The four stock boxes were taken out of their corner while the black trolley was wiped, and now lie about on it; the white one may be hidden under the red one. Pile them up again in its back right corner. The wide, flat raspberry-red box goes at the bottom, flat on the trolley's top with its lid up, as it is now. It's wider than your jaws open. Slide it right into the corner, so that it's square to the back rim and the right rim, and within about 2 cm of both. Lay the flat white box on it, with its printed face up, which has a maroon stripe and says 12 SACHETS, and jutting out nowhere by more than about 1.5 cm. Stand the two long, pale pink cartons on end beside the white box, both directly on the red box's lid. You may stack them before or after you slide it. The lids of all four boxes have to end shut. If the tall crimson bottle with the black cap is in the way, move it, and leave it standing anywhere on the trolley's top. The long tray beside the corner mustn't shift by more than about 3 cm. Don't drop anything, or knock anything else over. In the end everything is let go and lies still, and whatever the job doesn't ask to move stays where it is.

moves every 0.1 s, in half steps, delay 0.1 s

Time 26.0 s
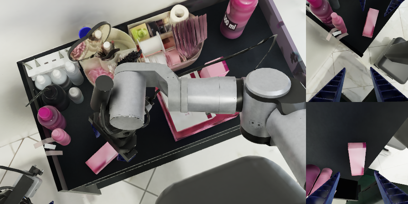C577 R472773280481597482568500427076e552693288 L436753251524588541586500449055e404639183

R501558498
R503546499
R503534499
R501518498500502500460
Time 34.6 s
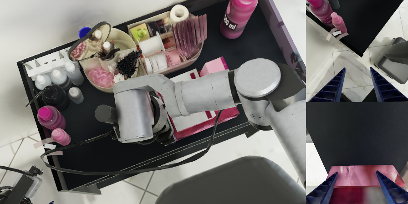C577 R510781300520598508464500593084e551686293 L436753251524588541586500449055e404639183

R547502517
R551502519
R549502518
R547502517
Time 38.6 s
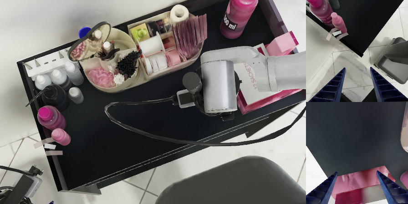C577 R546776317508599515486486598087e594677297 L436753251524588541586500449055e404639183

R488418528528554556505
R518410545531556558507
R533410550531556558505e615456428
R548416560531556558507e601456419
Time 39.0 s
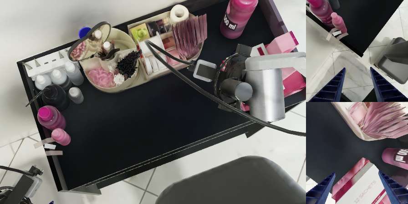C577 R547760327481590540536469588095e615669289 L436753251524588541586500449055e404639183

R554424566530556560505
R557444569531554558506
R551460573531554558500
R533486564525548553500
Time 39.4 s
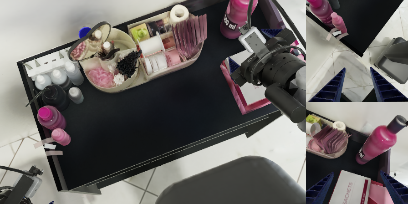C577 R559745342470564570580477555102e630664274 L436753251524588541586500449055e404639183

R518500558523542547500
R506506541516530535500
R503508529511522523500
R497502514504510513500e491540482
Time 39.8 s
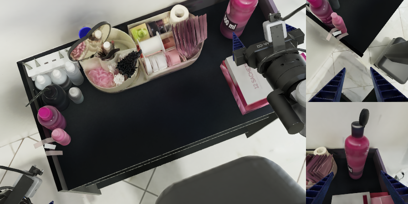C577 R563745352475545586595497530103e631677267 L436753251524588541586500449055e404639183

R496500503502502505500
R496496503
R493498501
R493496501
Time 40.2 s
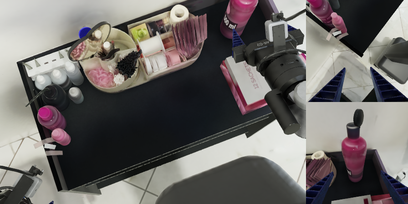C577 R563745353476542587596499527103e630681264 L436753251524588541586500449055e404639183

R493496501
R495496502
R497498501
hold
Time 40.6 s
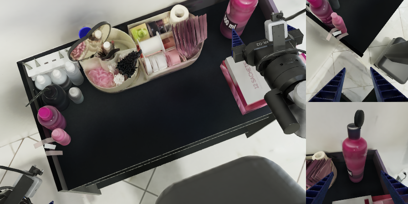C577 R563745353475542587596500527103e630682264 L436753251524588541586500449055e404639183

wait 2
R492502516
R485504530
R485506539
R486508542
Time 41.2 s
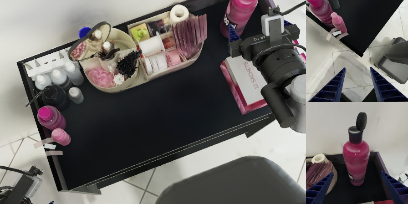C577 R560746358475542587596500527103e628683267 L436753251524588541586500449055e404639183

R488510546
R488508546
R491508540
R492506534
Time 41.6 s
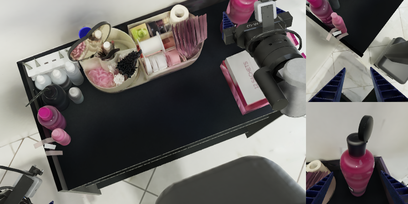C577 R557747367475542587596500527103e624686271 L436753251524588541586500449055e404639183

R497504519498500499460
R502502505498500499460
R503502499500500500460e500506496
R503502499501500498474e498508495
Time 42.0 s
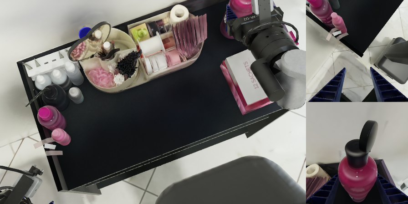C577 R557747370475542587596500527067e622686273 L436753251524588541586500449055e404639183

R502502501500500500479
R502502501500500500479
R503502499500502500479
R501482498
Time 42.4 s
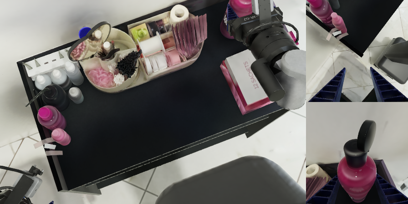C577 R557747370475542587596500527067e622686273 L436753251524588541586500449055e404639183

R500460500
R499432502503498499490
R493410505504496500490
R484406487504484500490
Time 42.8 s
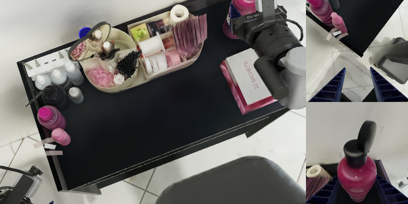C577 R558739368476544586596500527067e626678273 L436753251524588541586500449055e404639183

R473408469504474502490
R467422445502470501490
R464432433504472502490
R458448423504472502490e525440472
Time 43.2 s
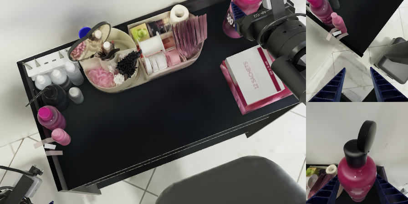C577 R553725360462544582591500542067e631665272 L436753251524588541586500449055e404639183

R457456418503470499490
R453472416502470501490
R451486415502470501490
R449510418502470501490
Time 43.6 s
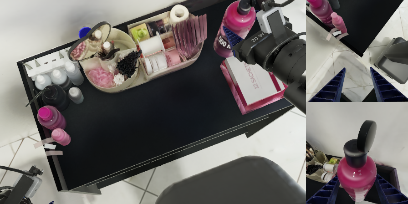C577 R545719343446543572580500560067e635655268 L436753251524588541586500449055e404639183

R447522424502472501490
R450544435502474501490
R450558443502474501490
R457570460500480500490
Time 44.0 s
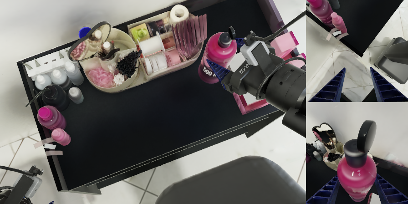C577 R535727328433543560567500575067e636660265 L436753251524588541586500449055e404639183

R459572470500482500490
R468556484501486503490e487566491
R478540491501490503490e489548490
R490516502
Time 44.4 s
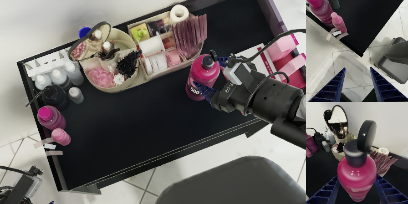C577 R528741322426543552558501582067e634673264 L436753251524588541586500449055e404639183

R495500502
R494490504
R495490502
R495490502
R495492502
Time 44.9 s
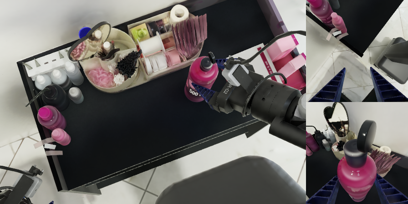C577 R528742322426543551557501582067e633676263 L436753251524588541586500449055e404639183

R496494503
R497496501
hold
hold
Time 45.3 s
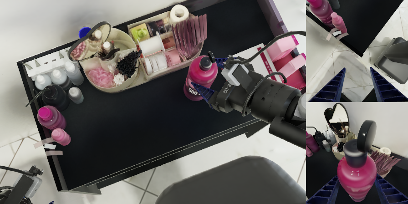C577 R528742322425542551557500582067e633676263 L436753251524588541586500449055e404639183

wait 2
R500514500
R500526500
R502530501
R503526499
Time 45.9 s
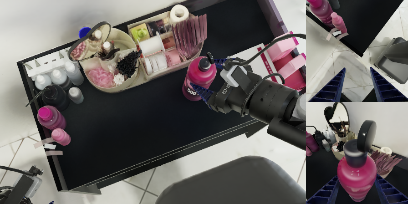C577 R527744322425542551556500583067e632679262 L436753251524588541586500449055e404639183

R503520499
R503518499
R501512498499500497538
R501508498498500499538
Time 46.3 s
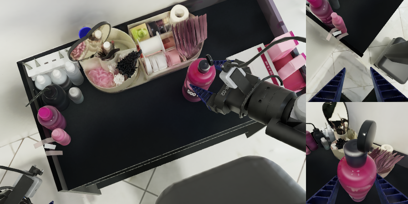C577 R527747322425542551556500583074e632681262 L436753251524588541586500449055e404639183

R504506497498500499530
R507508499498502499510
R507508499
R505508498
